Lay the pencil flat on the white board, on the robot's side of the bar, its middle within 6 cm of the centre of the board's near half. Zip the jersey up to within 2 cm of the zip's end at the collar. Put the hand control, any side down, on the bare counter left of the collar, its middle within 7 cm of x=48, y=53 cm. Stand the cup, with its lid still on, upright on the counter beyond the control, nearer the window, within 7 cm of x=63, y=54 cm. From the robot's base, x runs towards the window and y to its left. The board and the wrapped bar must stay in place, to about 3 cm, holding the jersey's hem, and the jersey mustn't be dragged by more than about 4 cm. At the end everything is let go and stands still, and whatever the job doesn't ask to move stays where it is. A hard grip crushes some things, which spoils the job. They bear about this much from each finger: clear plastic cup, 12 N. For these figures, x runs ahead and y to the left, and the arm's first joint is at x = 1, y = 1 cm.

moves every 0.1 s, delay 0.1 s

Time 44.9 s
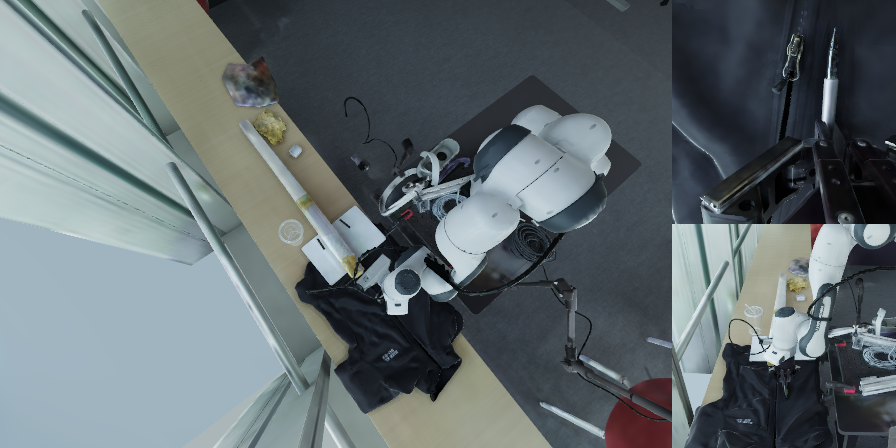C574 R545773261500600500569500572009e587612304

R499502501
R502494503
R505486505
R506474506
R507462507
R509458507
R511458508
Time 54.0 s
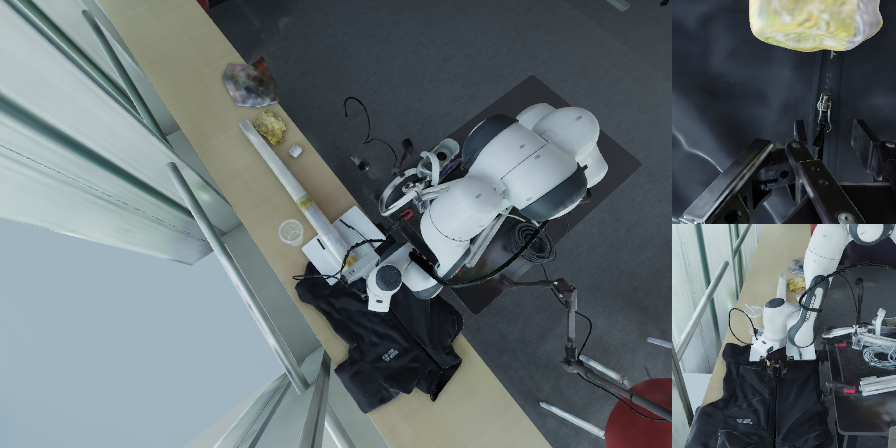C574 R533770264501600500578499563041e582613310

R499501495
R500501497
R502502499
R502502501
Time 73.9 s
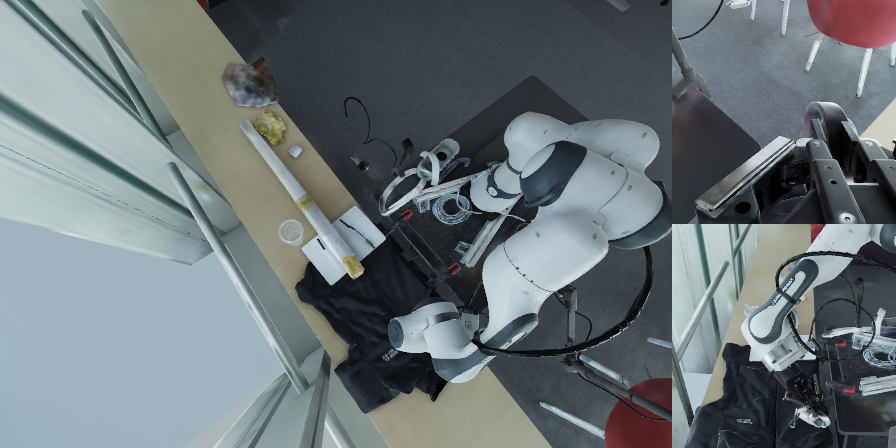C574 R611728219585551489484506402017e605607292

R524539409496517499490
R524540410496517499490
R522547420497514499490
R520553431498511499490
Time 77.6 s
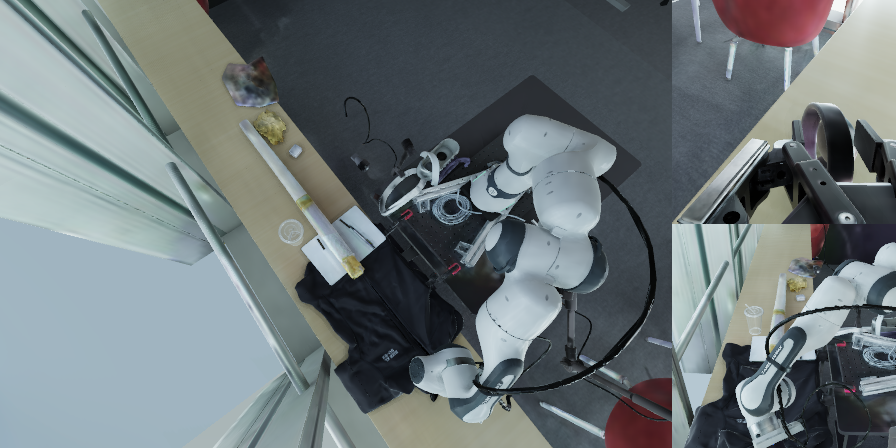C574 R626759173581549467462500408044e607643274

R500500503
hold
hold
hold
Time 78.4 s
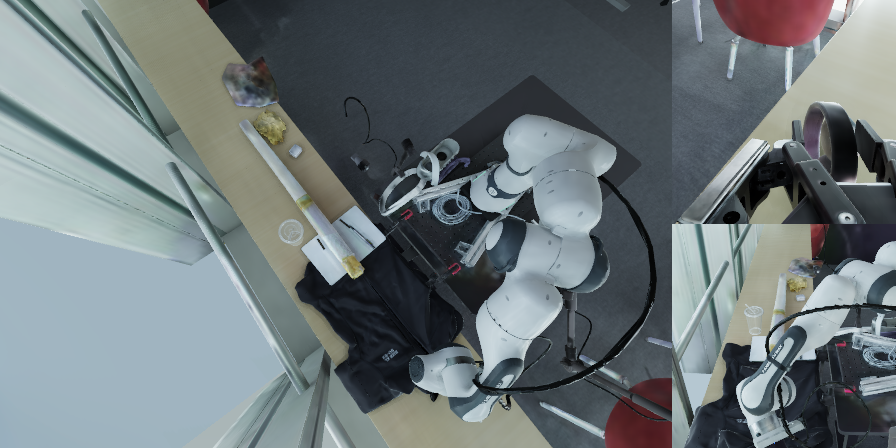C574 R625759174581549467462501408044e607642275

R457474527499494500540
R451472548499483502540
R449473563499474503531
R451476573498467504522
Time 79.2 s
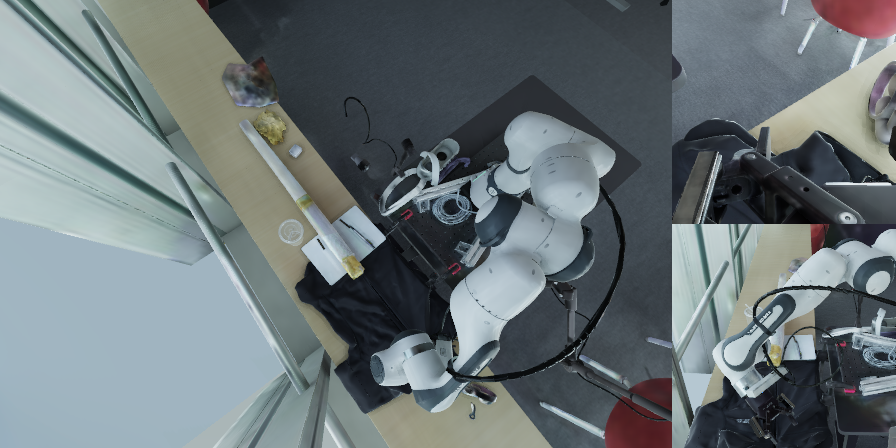C574 R596745205584554499501496400088e597635282

R450485570499461506500
R446485569499461507500
R443485568499461507500
R439486566499461507500
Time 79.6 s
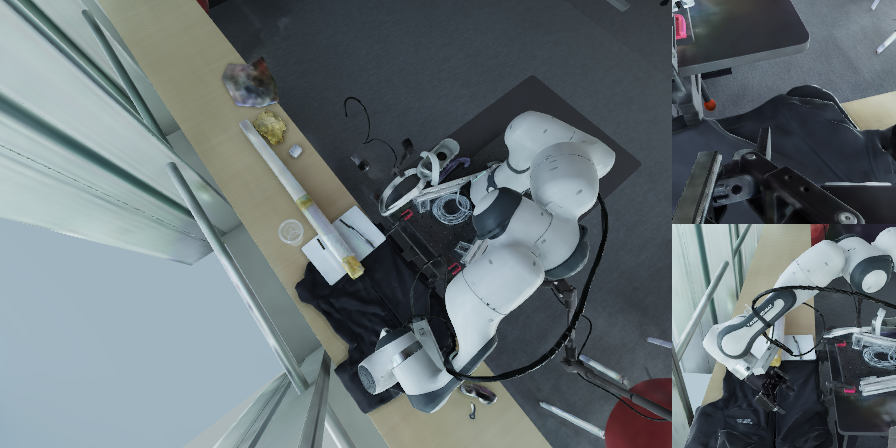C574 R581740228575560528538496408088e595633284

R436487564499460506500
R431490560500460505500
R429492557502459505500
R425495552507458503500
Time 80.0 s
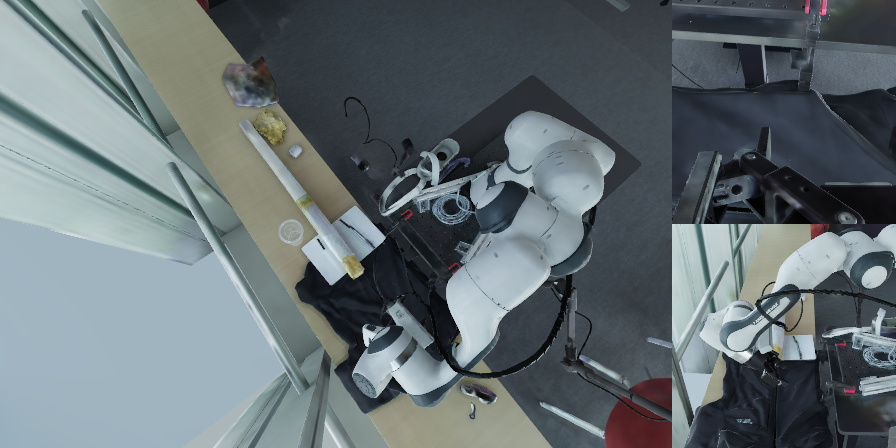C574 R561737248554566552571498429088e594631285

R422498546511457501500
R418503538513457501500
R414508531515457501500
R410514524515457501500
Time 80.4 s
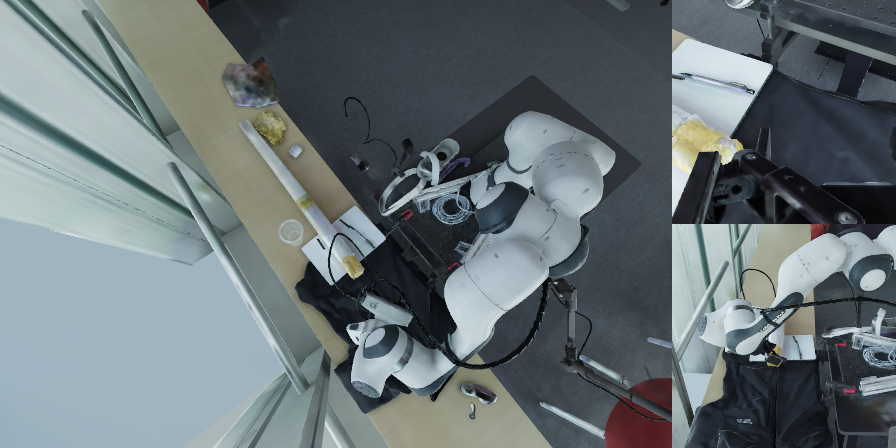C574 R538734265527561574593503463088e594633285

R406518518515458501500
R404519515515458501500
R404518513515458501500
R404517511515458501500
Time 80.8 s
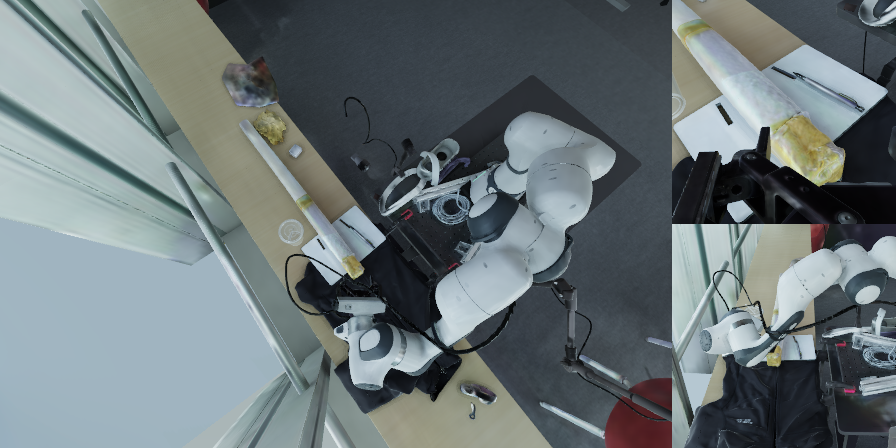C574 R512738274494550586600505504088e593641283

R405515510515459501500
R415516514514463501500
R423519519512468500500
R442522522508478500500
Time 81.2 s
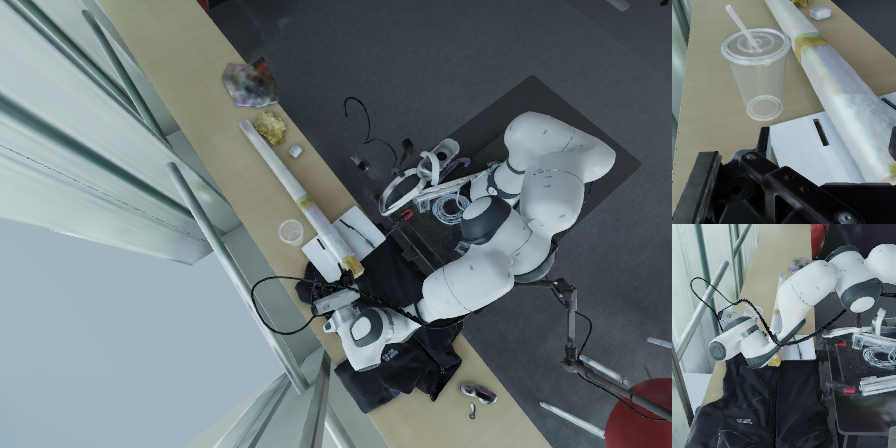C574 R484741281461539583591503542088e591647284

R456524524505487500500
R470521516503492500500
R478517508502494500500
R486512496501495500500
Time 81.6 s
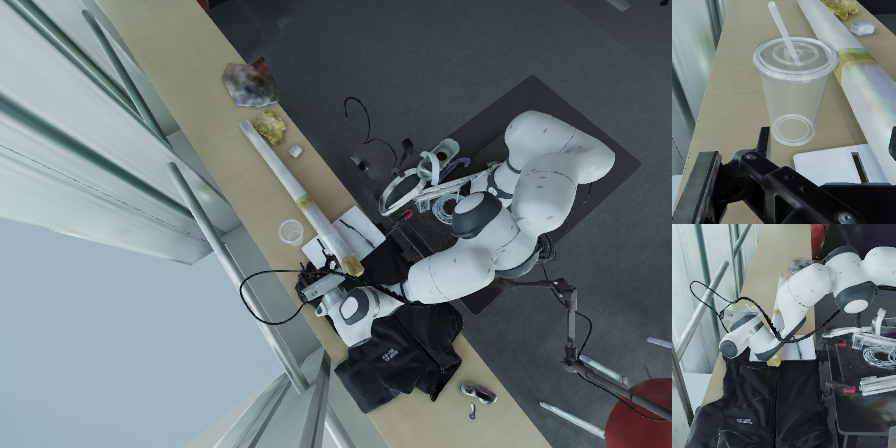C574 R472747292452535580586500551088e587650286

R490508489501495501500
R492506485501495501500
R492506485501495501500
R493506485501495501500
R493506485501495501500
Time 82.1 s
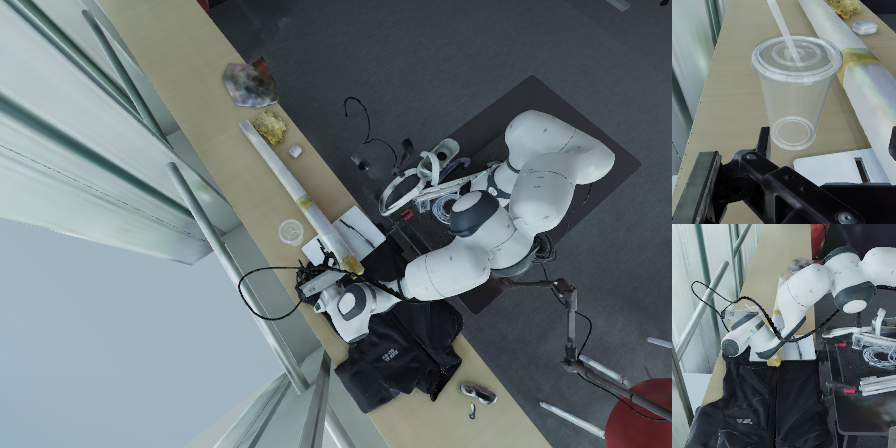C574 R471748294452536580586499552088e586651287

R494505487501496501500
R496504489501497501500
R497503493
R498501497
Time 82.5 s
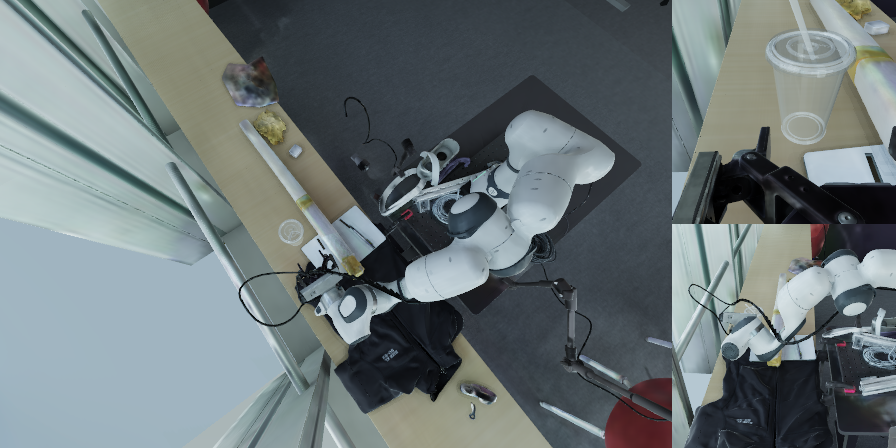C574 R470749291449535578584499555088e586653287

hold
R500498502
R500497503
R501497503
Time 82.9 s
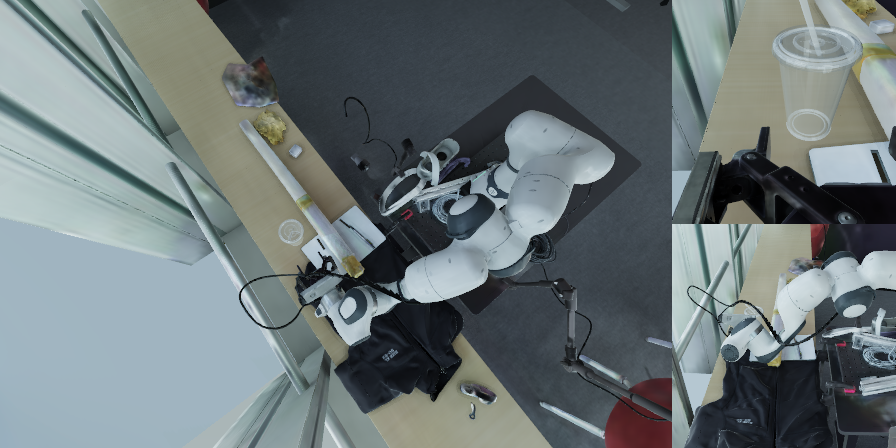C574 R469750290448534578583500556088e586654287

R501497503
R501497503
R501498502
R501498502
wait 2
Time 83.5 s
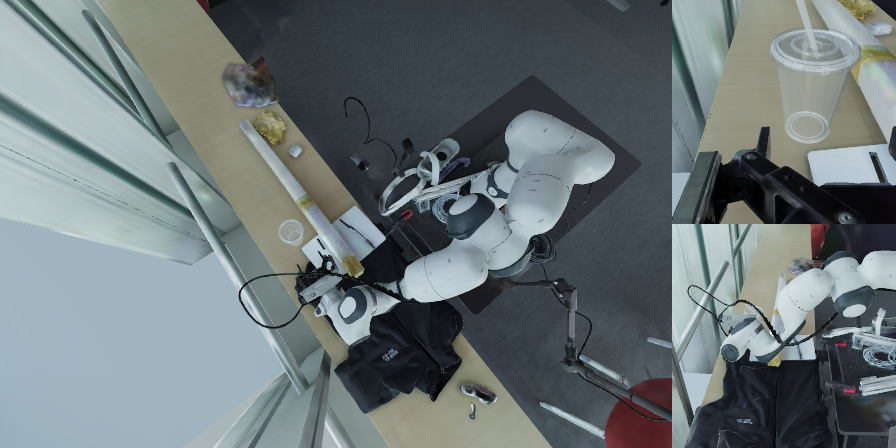C574 R469750291448534578583500555088e586654287

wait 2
R496506507
R492513514
R485523523
R480533529
R474538532
R470538532
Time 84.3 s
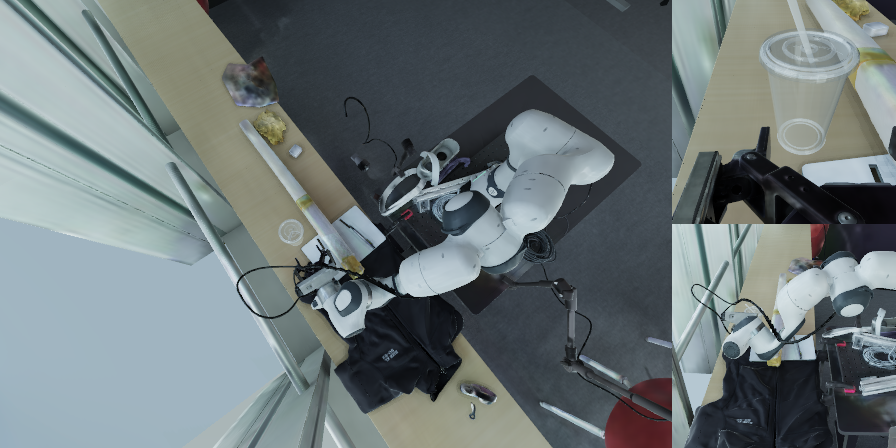C574 R467753298450534580585499553088e583656290

R470531529499497501500
R471523524499497501500
R475516518499497501500
R477511513499497501500
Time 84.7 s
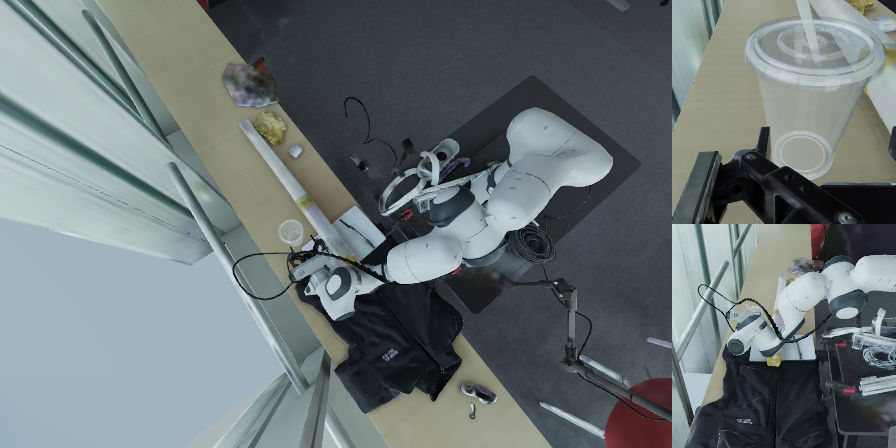C574 R460760310451534580585498552088e579663295

R479509512499496501500
R480509512499496501500
R482510512499497501500
R484510511499497500500
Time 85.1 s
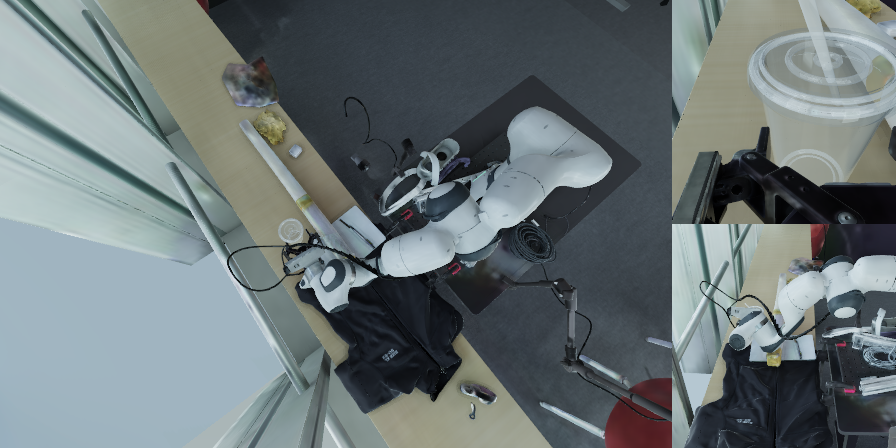C574 R455759316451534580585499553088e576665299

R487511505499497500500
R491511500499496500500
R493510496500496501495
R495510494500496501495
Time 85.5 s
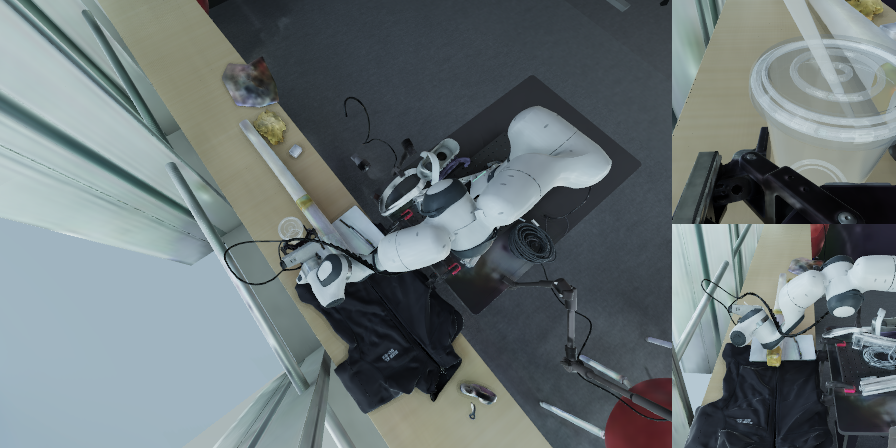C574 R453760319451534580585499553086e575666301

R495510494500497501500
R495510494499497501500
R496508495e498508504
R497506497
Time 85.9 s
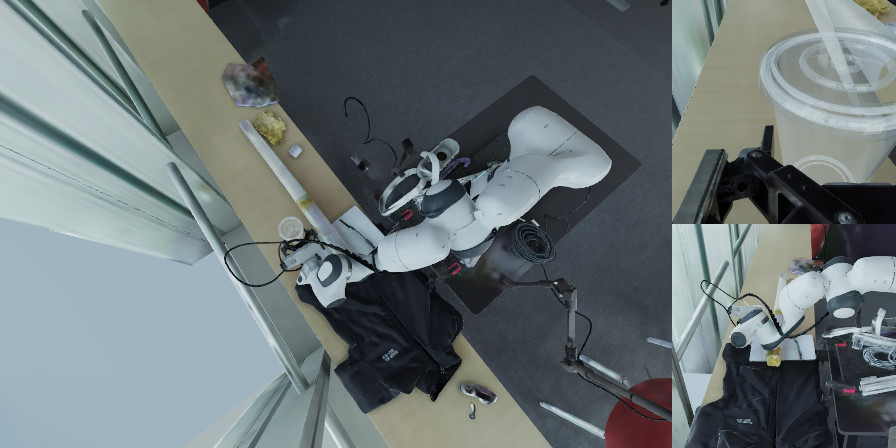C574 R452761318449534579584499554083e575667301

R498503499
R499502500
hold
hold
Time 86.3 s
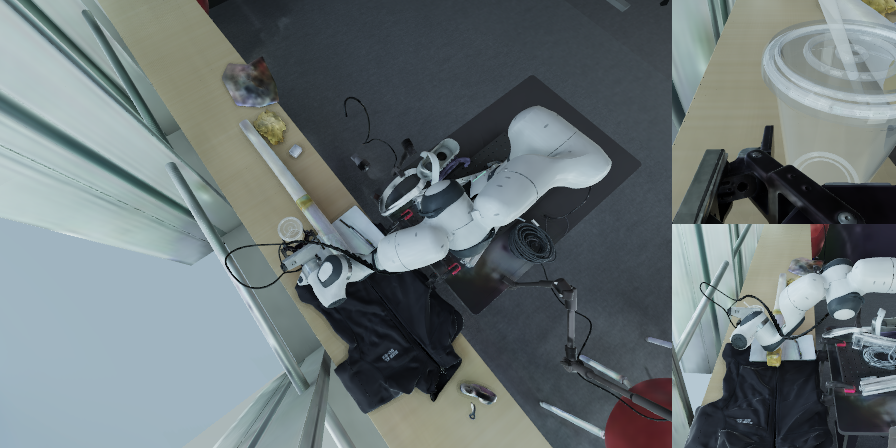C574 R451762317448534578583499556083e575668302

R502494500
R502487500
R503481500
R504476501
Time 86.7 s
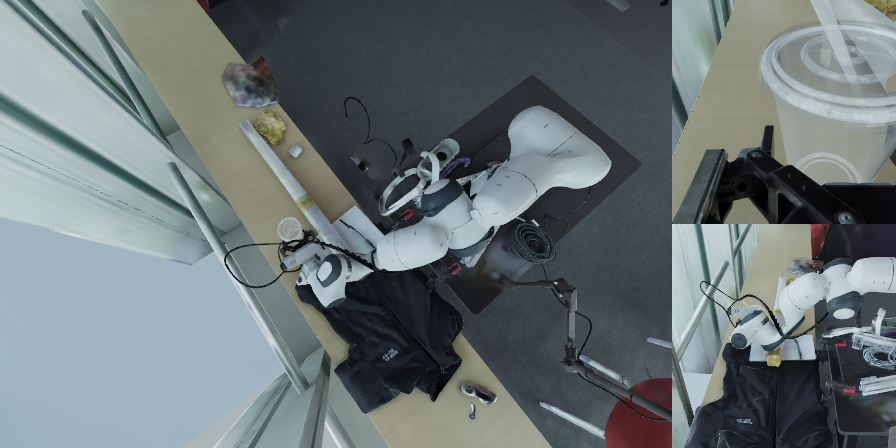C574 R450761317447534578583500556083e575668302

R506472501
R509470501
R515467496
R520464491501501497500
